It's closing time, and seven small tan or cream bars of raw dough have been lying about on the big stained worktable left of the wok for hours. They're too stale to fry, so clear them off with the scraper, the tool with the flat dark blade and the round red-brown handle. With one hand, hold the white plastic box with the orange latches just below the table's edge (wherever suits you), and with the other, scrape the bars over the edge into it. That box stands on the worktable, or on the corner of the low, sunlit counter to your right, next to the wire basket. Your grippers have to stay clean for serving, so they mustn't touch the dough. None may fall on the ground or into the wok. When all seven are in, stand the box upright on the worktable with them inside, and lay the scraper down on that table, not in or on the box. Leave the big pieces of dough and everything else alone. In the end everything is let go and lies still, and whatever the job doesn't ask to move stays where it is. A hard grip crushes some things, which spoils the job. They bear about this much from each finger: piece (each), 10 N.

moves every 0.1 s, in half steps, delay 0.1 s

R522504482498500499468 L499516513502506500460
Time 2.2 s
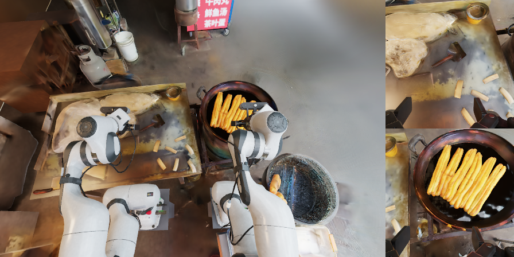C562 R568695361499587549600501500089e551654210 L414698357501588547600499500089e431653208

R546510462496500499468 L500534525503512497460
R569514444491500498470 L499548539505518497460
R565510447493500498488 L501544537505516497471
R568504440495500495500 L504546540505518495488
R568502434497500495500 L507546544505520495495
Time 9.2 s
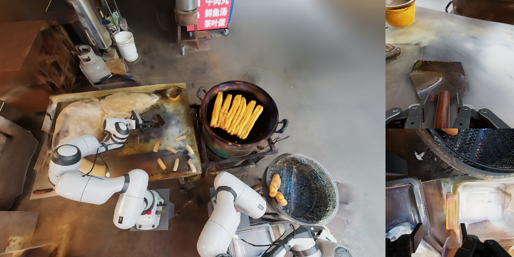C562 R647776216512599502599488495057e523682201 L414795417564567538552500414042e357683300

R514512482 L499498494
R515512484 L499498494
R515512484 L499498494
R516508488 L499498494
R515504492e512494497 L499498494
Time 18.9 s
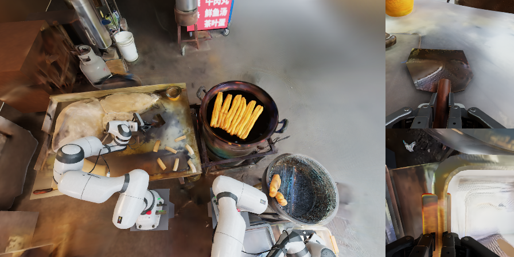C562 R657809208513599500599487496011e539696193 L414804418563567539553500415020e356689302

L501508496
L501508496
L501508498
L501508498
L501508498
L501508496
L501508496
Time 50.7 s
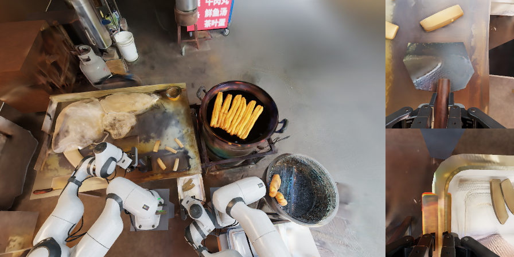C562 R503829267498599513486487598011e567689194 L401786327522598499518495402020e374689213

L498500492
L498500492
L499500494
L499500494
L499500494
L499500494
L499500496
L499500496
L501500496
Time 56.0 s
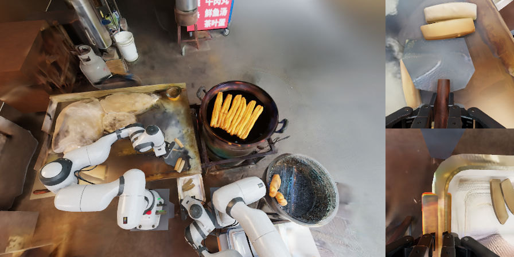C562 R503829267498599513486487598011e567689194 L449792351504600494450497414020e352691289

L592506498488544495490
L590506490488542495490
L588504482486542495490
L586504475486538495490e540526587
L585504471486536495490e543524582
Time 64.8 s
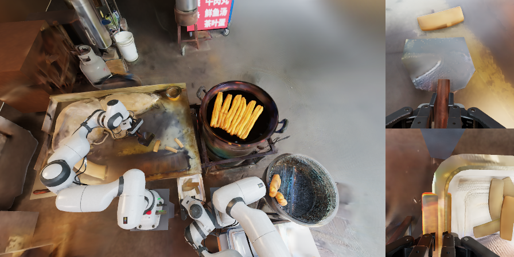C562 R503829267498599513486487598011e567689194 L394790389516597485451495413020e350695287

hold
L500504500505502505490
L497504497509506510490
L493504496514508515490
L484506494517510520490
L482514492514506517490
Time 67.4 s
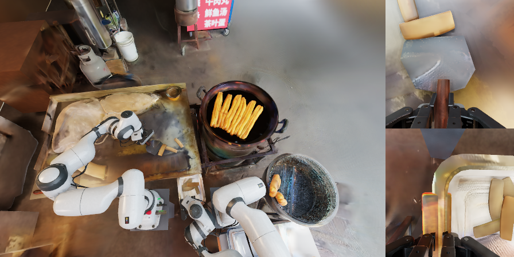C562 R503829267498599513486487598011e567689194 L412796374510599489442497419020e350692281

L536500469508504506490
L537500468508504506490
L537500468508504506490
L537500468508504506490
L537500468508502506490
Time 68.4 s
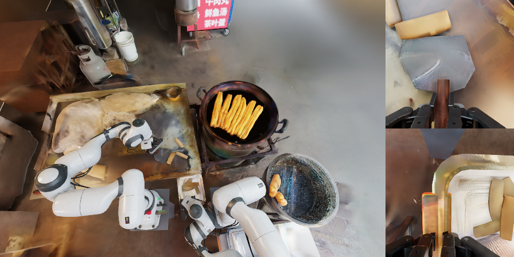C562 R503829267498599513486487598011e567689194 L430796358508599488437496423020e350691280

L539500474509504504490e503490503
L541500473509504504490
L539502474510504506490
L539502474508504506490
L541502475508504506490
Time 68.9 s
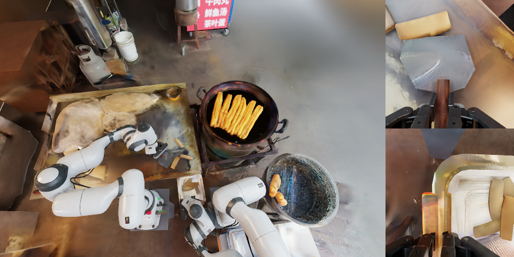C562 R503829267498599513486487598011e567689194 L439795350508599488434496425020e350690281

L544504479507504504490
L545504481509504504490
L547504480509504504490
L547504480509504504490
L547504480509506504490
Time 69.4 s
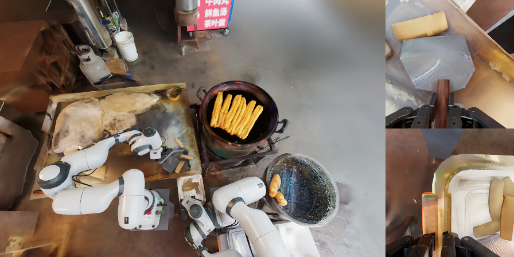C562 R503829267498599513486487598011e567689194 L447795342507599487432496427020e351689284

L547504480509506504490
L549504480509506504490
L549502480509504504490
L549502480509504504490
L549504480511504501490
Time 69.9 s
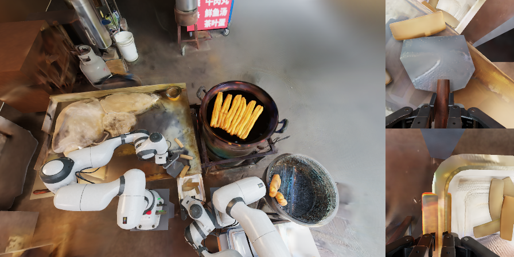C562 R503829267498599513486487598011e567689194 L456795334506599487429495430020e352690289

L549504480511506501490
L550504477509506502490e516502550
L552502477508504500490e518504555
L552504479510504500490
L553504481511504501490
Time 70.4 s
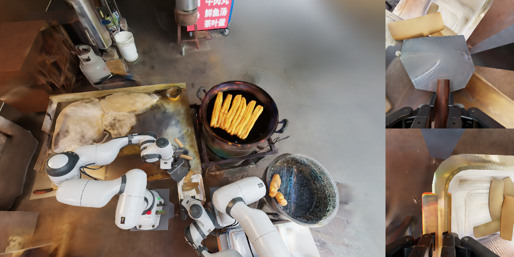C562 R503829267498599513486487598011e567689194 L464795326505599487426495433020e354690296

L552504479511506501490
L546500487510504500490
L539498492510502500490
L526468512510500500490
L517438529510500500490
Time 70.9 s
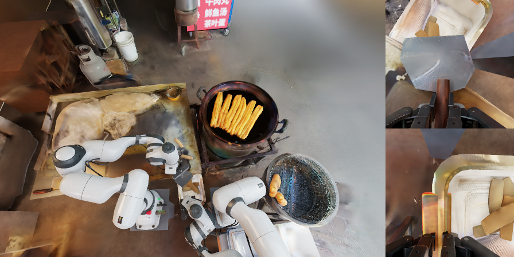C562 R503829267498599513486487598011e567689194 L471795319504599487424495435020e357690305

L509438562508506498490
L499450587508512500490
L490472603506516501490e504504509
L489484614502516500490
L490488618502518500490
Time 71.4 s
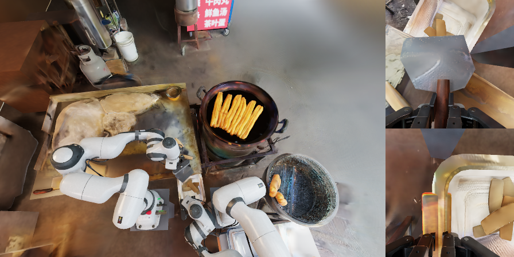C562 R503829267498599513486487598011e567689194 L472788328504599490421497439020e358687306

L494490617502518500490
L500490615502520501490
L503488614500520502490
L505488614500520502490
L506488616500520502490
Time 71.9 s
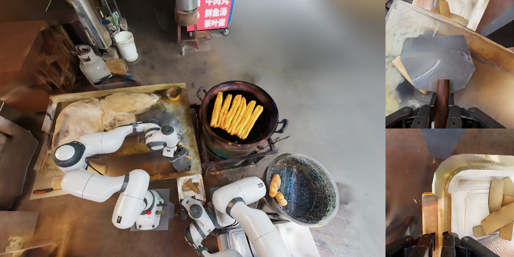C562 R503829267498599513486487598011e567689194 L469787346503599490414498448020e360687309

L506488616500520500490
L505490612498520500490
L503490611498520500490
L503492611498520500490
L504494608498518499490
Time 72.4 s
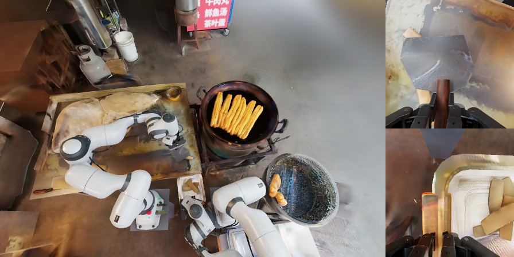C562 R503829267498599513486487598011e567689194 L468786365501600491409498459020e365687316

L504496606496518499490
L505498606496518499490
L505502604493518498490
L507504603493518498490
L507506603493518498490
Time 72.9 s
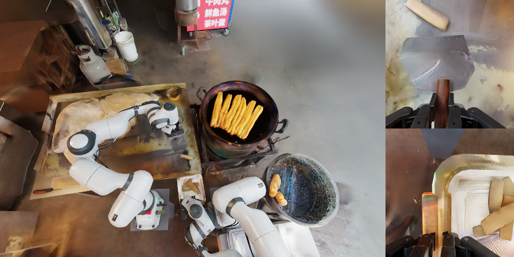C562 R503829267498599513486487598011e567689194 L467784384499600493405497470020e371687323

L506508601493518498490
L506508601491518496490
L506510599491518496490
L506512599491518496490e550546552
L505516596491518496490e552544551
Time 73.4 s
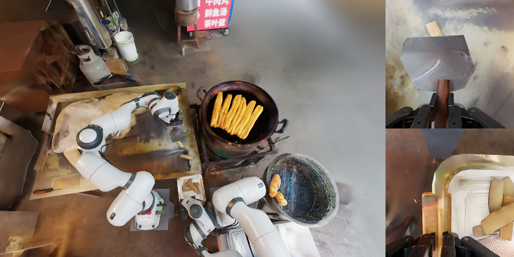C562 R503829267498599513486487598011e567689194 L465782403498600494402496482020e378689331

L505520587491516496490
L505520577491514498490
L503522563489512499490
L505522544489508497490
L505534528489504497490
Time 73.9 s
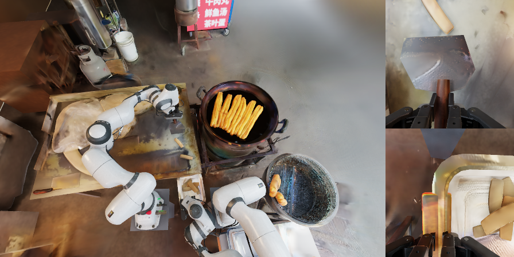C562 R503829267498599513486487598011e567689194 L465781418497600494400496492020e385690337

L505542513491502496490
L503548505491500496490
L505548503491500496490
L505546505493500498490e512534514
L506544509495500497490e514530513
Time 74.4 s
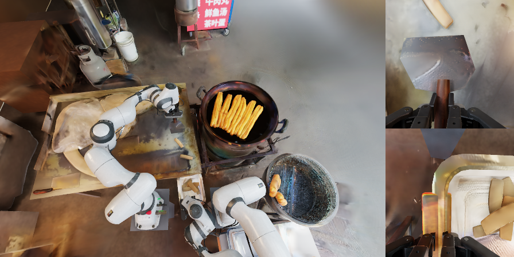C562 R503829267498599513486487598011e567689194 L465785420497600492400496493020e387692339

L507542511
L507536511
L506528509
L506522509
L508520506
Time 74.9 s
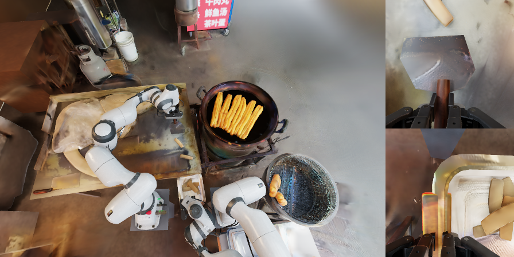C562 R503829267498599513486487598011e567689194 L465788421497600492400496493020e388693339

L508520506
L508520506
L508518506
L507516504
L503512503
L498506500
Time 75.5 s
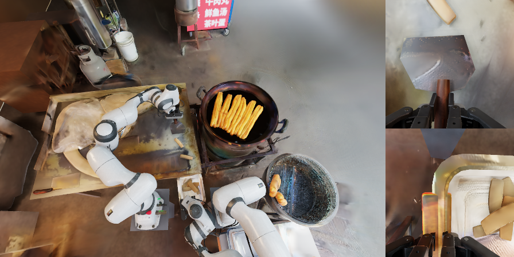C562 R503829267498599513486487598011e567689194 L466790421499600490400498493020e389695340

L494498501
L492494500
L492492500
L494492501
L496492499
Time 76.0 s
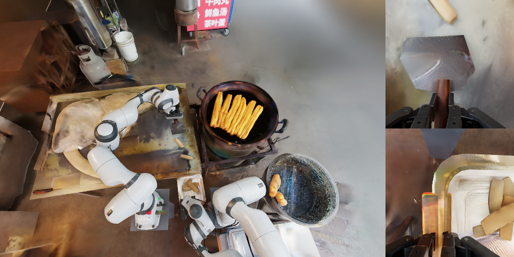C562 R503829267498599513486487598011e567689194 L466792422499599489400499493020e389697340

L498496499
L497498497
L497500497
L497500497
L499500496
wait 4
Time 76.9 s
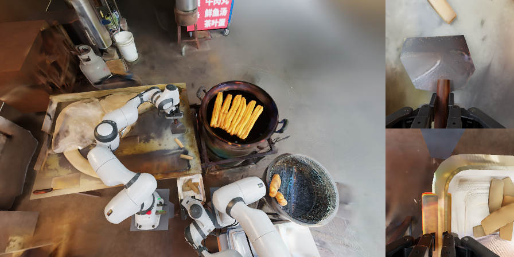C562 R503829267498599513486487598011e567689194 L466791422499599490400498494020e389697340

L496498499
L496498499
L491498506502494501490
L486498512505490503490
L483498516509486502490
L484498518511484501490
L489506515508490500490
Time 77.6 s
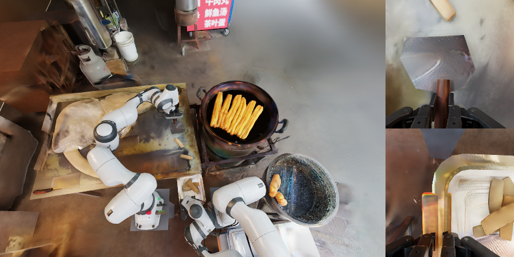C562 R503829267498599513486487598011e567689194 L464791423498600491401497489020e388697340

L496514509506494501490
L499520504
L502524501504496499490
L504522499503494497490
L504518499503494497490
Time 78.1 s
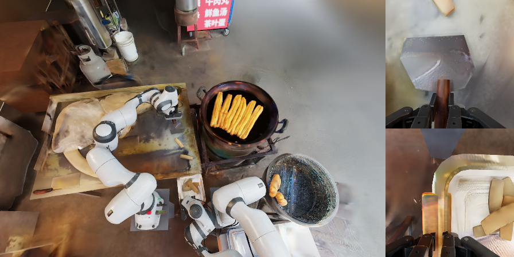C562 R503829267498599513486487598011e567689194 L462793423496600493401495485020e387697339

L501514496503494497490e495492497
L500514492503492497490e492490494
L498514484501490498490
L494512477502490500490
L494512467502490500490
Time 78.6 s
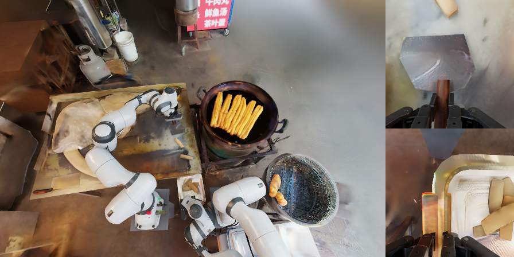C562 R503829267498599513486487598011e567689194 L462795422497600494402496481020e386697338

L494510460502490500490
L494508452502492500490
L495506448502492500490
L498504443504494499490
L500502440
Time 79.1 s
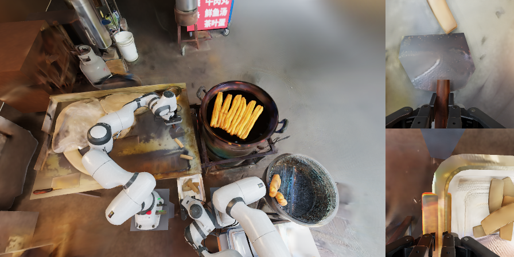C562 R503829267498599513486487598011e567689194 L461796413498600493403496475020e382695335

L503502437
L505500437
L507500438
L510498440
L512498439
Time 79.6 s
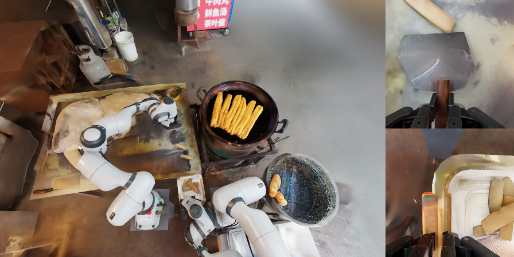C562 R503829267498599513486487598011e567689194 L462797401498600493404496474020e376693331

L512496441
L512496441
L513494443
L513494443
L513494443503502497490
